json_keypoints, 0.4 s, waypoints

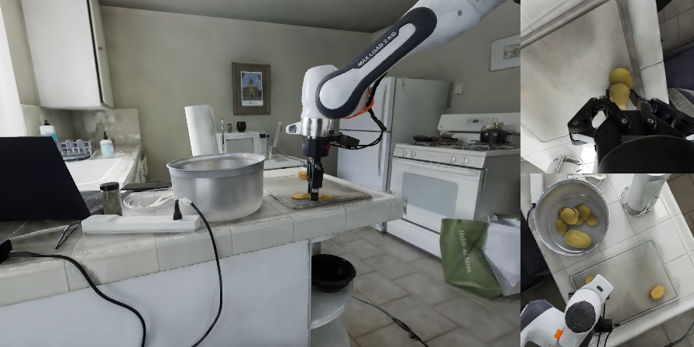R 619 49 19, 4 1 -100, -65 76 -2, 50. Camera 219 692 243, 67 -71 -21, -73 -68 -3
{"arm": {"points": [614.8, 47.9, 138.7, 642.0, 22.3, 19.4, 596.7, 75.7, 18.2]}}

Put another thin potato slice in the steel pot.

{"arm": {"points": [605.0, 45.9, 135.9, 629.0, 26.3, 16.8, 593.2, 67.7, 15.3]}}
